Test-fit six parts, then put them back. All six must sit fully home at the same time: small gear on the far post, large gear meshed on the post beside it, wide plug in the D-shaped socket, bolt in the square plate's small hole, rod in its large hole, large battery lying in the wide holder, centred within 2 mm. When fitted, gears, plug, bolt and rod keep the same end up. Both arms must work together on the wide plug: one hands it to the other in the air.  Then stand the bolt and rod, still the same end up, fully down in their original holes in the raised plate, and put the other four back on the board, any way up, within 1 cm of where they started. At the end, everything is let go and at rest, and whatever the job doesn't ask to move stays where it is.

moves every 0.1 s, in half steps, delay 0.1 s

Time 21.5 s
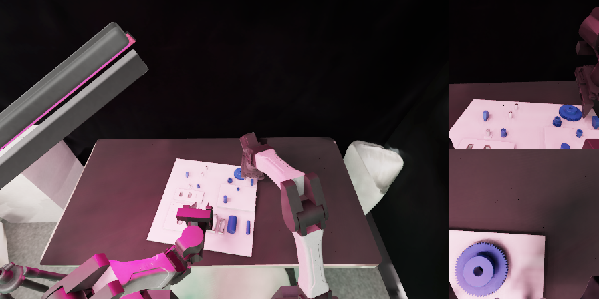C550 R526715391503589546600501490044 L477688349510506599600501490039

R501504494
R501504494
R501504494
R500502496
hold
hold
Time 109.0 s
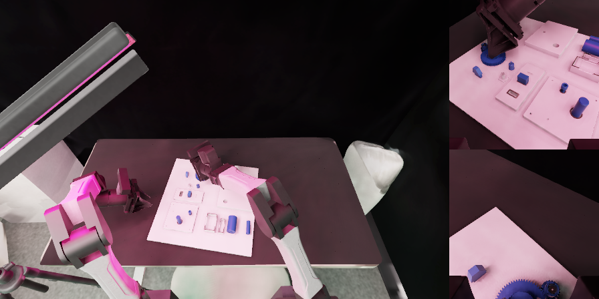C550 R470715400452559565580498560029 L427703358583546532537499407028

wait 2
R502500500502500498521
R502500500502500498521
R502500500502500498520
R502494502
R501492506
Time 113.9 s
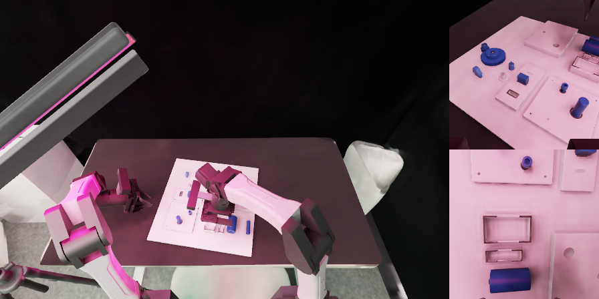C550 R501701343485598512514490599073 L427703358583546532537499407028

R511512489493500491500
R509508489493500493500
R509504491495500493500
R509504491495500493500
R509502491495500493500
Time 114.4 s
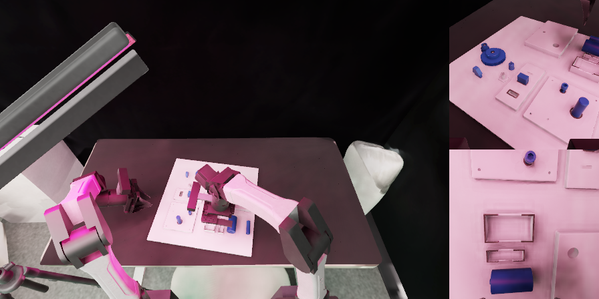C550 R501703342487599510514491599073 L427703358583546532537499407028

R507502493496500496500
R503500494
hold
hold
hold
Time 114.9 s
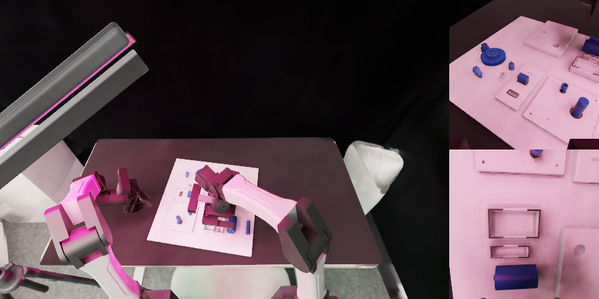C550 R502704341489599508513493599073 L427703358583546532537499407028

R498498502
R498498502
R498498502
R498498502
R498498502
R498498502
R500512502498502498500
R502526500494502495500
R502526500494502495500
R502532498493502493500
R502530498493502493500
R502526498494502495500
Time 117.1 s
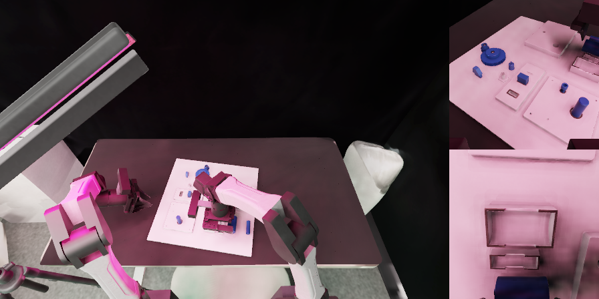C550 R504713339498600500513500599073 L427703358583546532537499407028

R500508502
R500508500
R500508500
R500506502
R500504502
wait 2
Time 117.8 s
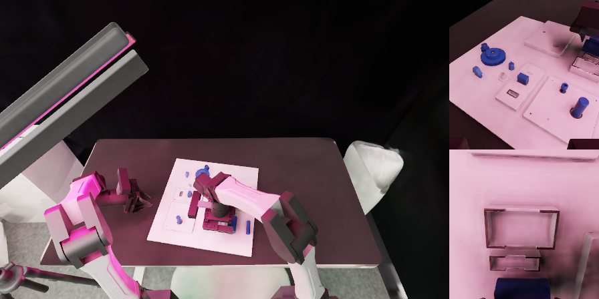C550 R504714339498600500513501599073 L427703358583546532537499407028

hold
R498500500500500500460
R498500500500500500460
R498500500500500500460
R498500502500500500460
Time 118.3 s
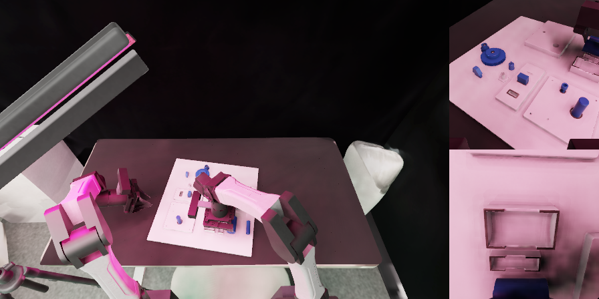C550 R504714339498600500513501599054 L427703358583546532537499407028

R498500502500500500460
R498500502500500500460
hold
hold
hold
hold
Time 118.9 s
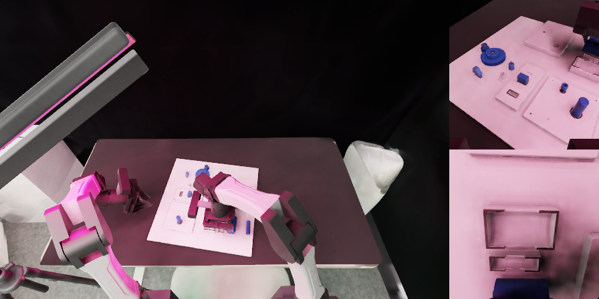C550 R504714339498600500514501599054 L427703358583546532537499407028

R498486502504500504490
R496472504507500509490
R493454505511500513490
R491438507515500515490
R491420509520498520490
R489406509522498524490
R477394508524500526490
R465390507524500526490
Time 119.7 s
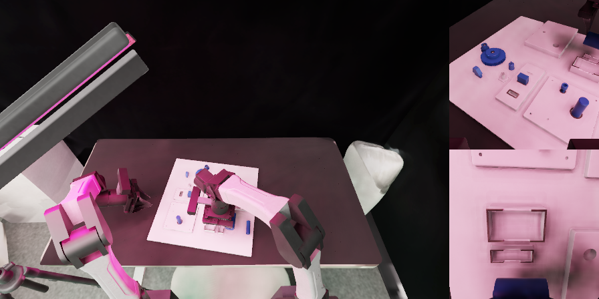C550 R502706341492600506514495599054 L427703358583546532537499407028

R441416507515500517490
R424440497503500508490
R425466489494502499490
R447514483485502487490
R478538474478504478490
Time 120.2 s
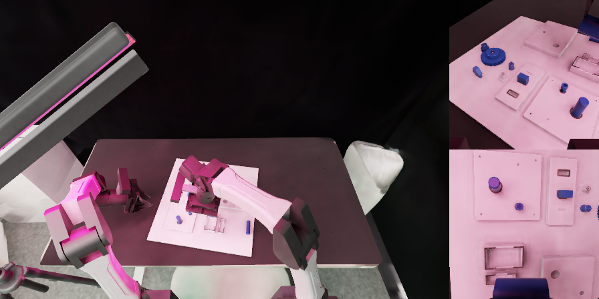C550 R484694346480597515514488598054 L427703358583546532537499407028

R494540473480504478490
R504518476485504485490
R508510479489502489490
R510504481491502491490
R509510485493500491490
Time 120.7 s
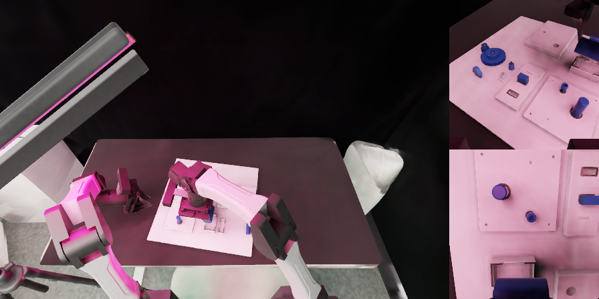C550 R483702344489599507515495599054 L427703358583546532537499407028

R509512485493500491490
R510512483493500491490
R509512485493500491490
R509512485493500491490
R509508485493498491490
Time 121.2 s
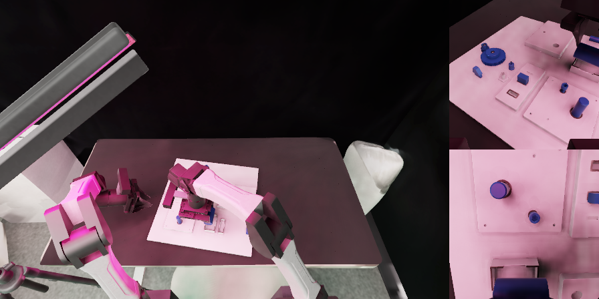C550 R483706344493600504515497599054 L427703358583546532537499407028

R507502487495498493490
R505494486
R505490488
R505490488
R505490486
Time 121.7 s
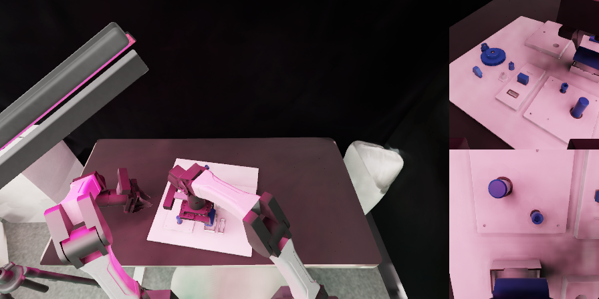C550 R484707343495600503515498599054 L427703358583546532537499407028

R505492488
R505494492
R502494496
R502494500
R500494502
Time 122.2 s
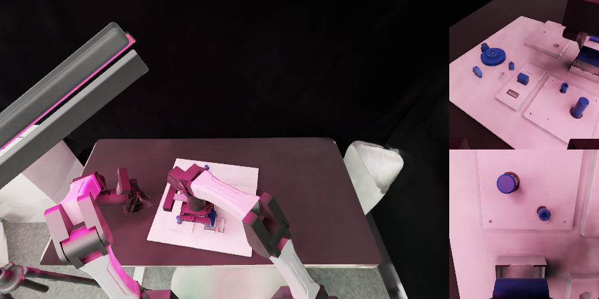C550 R484707342497600501514500599054 L427703358583546532537499407028

R500494502
R500494502
R500494502
R500494502
R500496502
R500496502
R500496502
R500496502
R500502502
R502506502500500498490
R502510502
R502514502498500496490
R502518502
R500522502
R500524502
R500528504497500494490
R500528502497500494490
R500528502
R502528500497500494490
R502528500497500494490
R502528500497500494490
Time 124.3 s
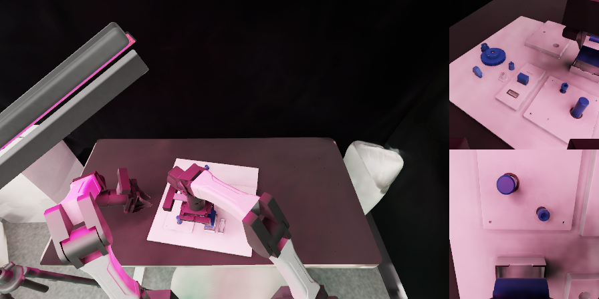C550 R484707342497600501514499599054 L427703358583546532537499407028

R502526500497500494490
R502518502
R500506502
R500496504
R498496504
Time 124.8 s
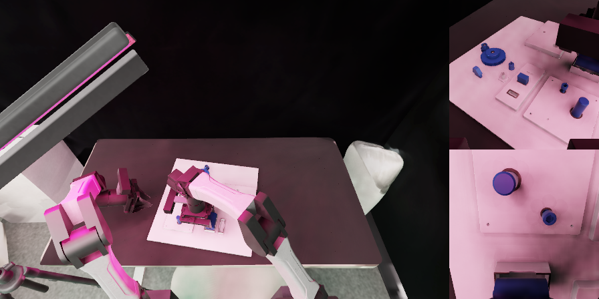C550 R485711341500600499514501599054 L427703358583546532537499407028

R500496504
hold
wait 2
R497498506504500502490
R495498510
R493500509
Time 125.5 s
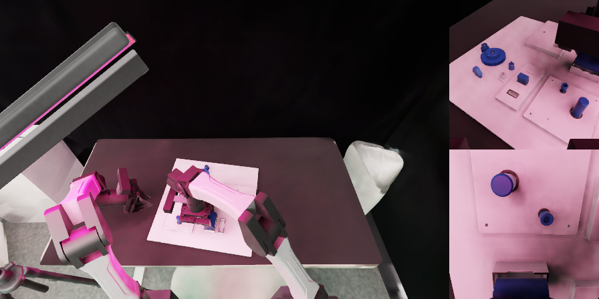C550 R484710342500600500514500599054 L427703358583546532537499407028

R491500511506500505490
R491504509
R491508509
R491510509
R491510509504500502490
R491514509
R491516509
R491518509502500500490
R493520509
R493522507
R495520508502500500490
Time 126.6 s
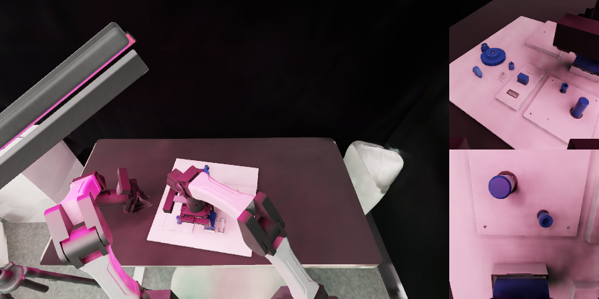C550 R484711342500600499515501599054 L427703358583546532537499407028

R498518504500500498490
R500518502
R500518502
R500514502
R500514502
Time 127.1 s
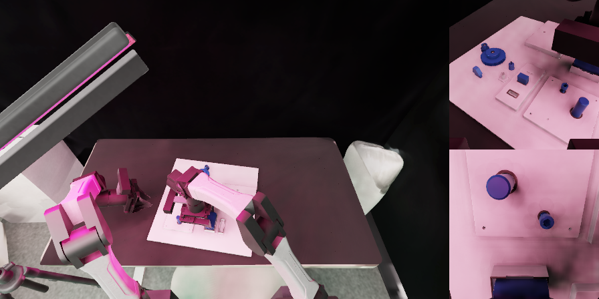C550 R484712342501600499515501599054 L427703358583546532537499407028

R500514502
R500514502
R500514502
R500514502
R500512502
R500508502
R500504502
R500504502
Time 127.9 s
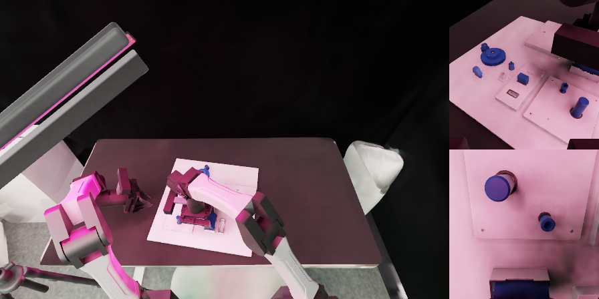C550 R484713342501600499514501599054 L427703358583546532537499407028

R500504502
hold
hold
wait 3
R500498500500500498520
R500498500500500498520
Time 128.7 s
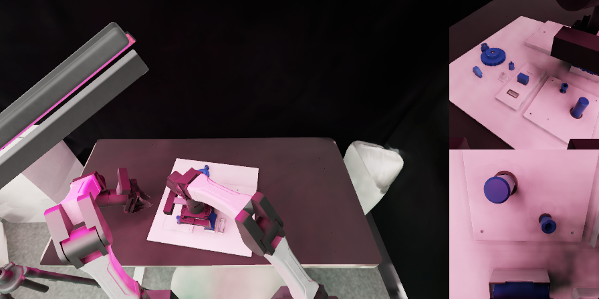C550 R484714342501600499514500599055 L427703358583546532537499407028

R500498502500500500519
R500496498
R500494496
R499494494
R501494494
R498480496500500504500
R496466498501500506500
R494446499507500513500
R492424501511500517500
R490420501512500523500
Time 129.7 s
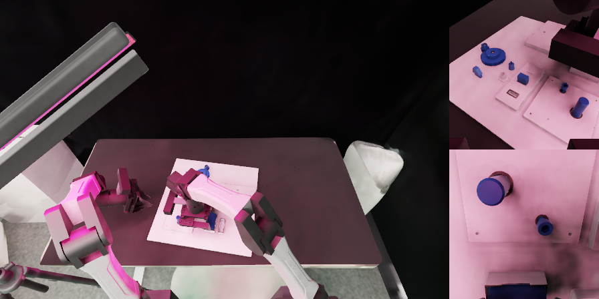C550 R484713343501600501514499599074 L427703358583546532537499407028

R490422499510502525500
R494444497506500521500
R497468494503500514500
R499484492499500510500
R499486494499500508500
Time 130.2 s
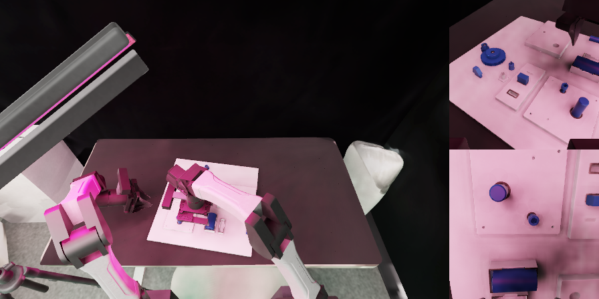C550 R483706344494600506514495599074 L427703358583546532537499407028

R496482496499500508500
R496480496499500508500
R498480496499500508500
R500482498501500506500
R502488500
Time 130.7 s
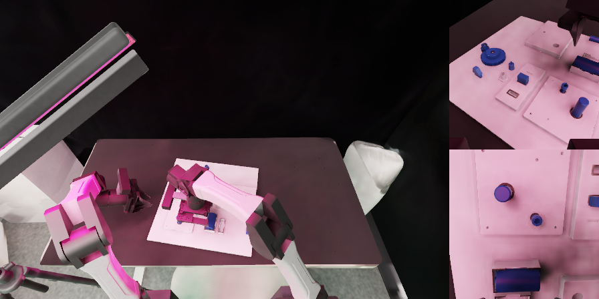C550 R482704343490599506514495599074 L427703358583546532537499407028

R502498502
R502506502
R504508500
R502506500
R502506500
R500504502
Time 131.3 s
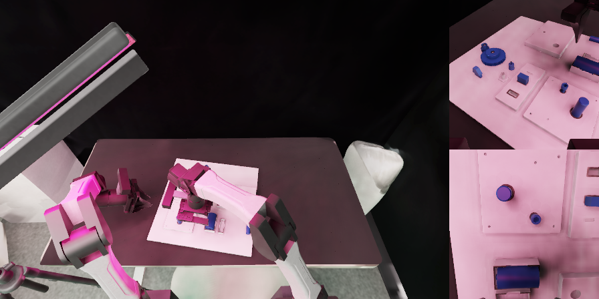C550 R482703343489599507515495599074 L427703358583546532537499407028

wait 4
R502518500496498496500
R504532498495496491500
R502530498495498493500
R504540498493498489500
R504544496493498489500
R504540496493498489500
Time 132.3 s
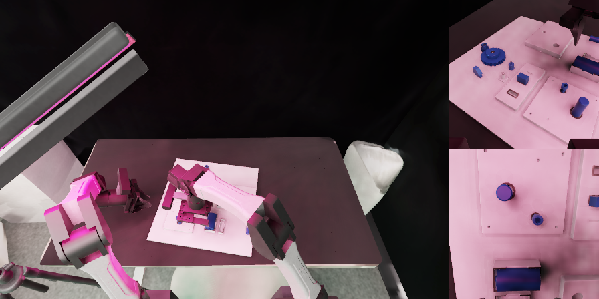C550 R483705343491599505514496599074 L427703358583546532537499407028

R504536496493500491500
R504534496495500491500
R504532496495500491500
R504532496495500491500
R504532496495500491500
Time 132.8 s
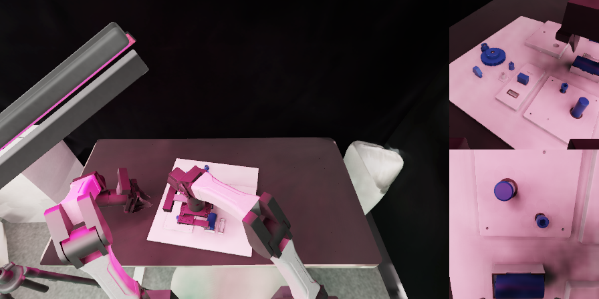C550 R483709343494600503513498599074 L427703358583546532537499407028

R504530496495500491500
R504530496495500493500
R504524498495500493500
R504522498497500494500
R504520498496500496500
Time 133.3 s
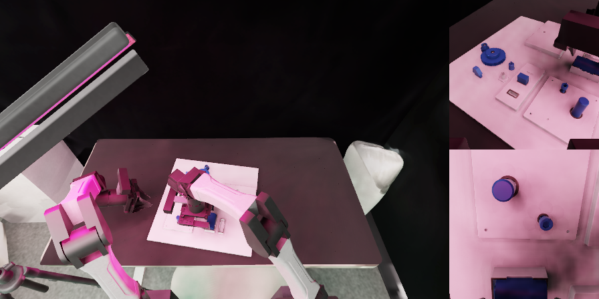C550 R483712342496600501513499599074 L427703358583546532537499407028

R502516498
R502516498
R502516498
R502514498
R502510498
R500504500
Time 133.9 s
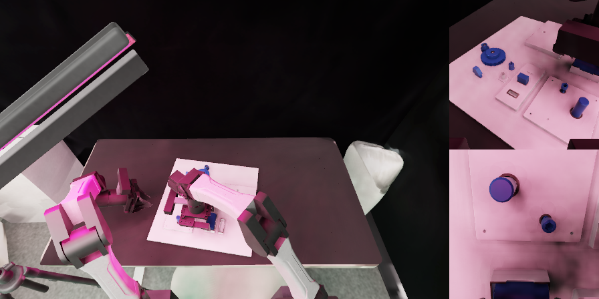C550 R484714342498600500513500599074 L427703358583546532537499407028

hold
hold
R500500500500500500460
R500500500500500500460
R500500500500500500460
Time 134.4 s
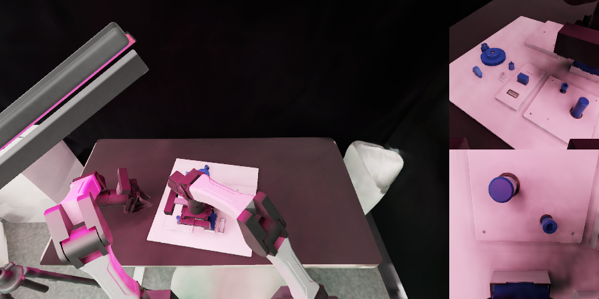C550 R484714342498600500513501599057 L427703358583546532537499407028

R500500500500500500460
R500500500500500500460
R500500500500500500460
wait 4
R498486502504500502490
R498472504505500507490
R496454504509500509490
R493438505511500513490
R491420507515500517490
R491402507518500522490
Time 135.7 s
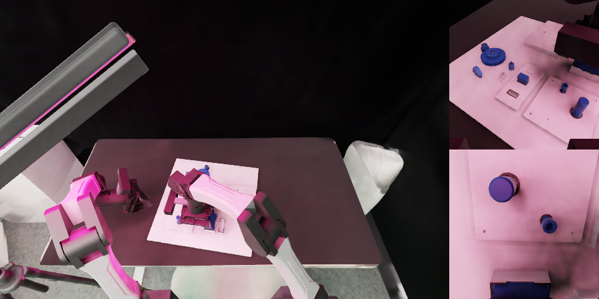C550 R484713342497600500513500599054 L427703358583546532537499407028

R493378507524500528490
R497362506527500533490
R528380501526500526490
R558410497522500520490
R567442496517500514490
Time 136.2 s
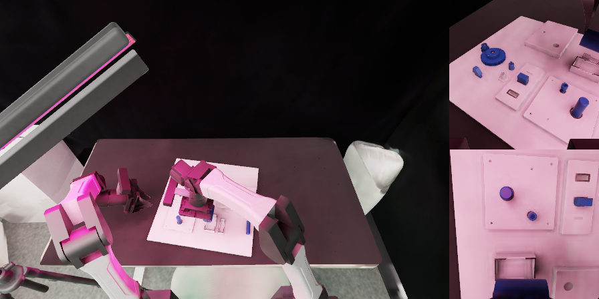C550 R486694342482598512514491599054 L427703358583546532537499407028

R573474496513500507490
R568492498513498507490
R556496497513498507490
R538514501504498500490
R518530506499498494490
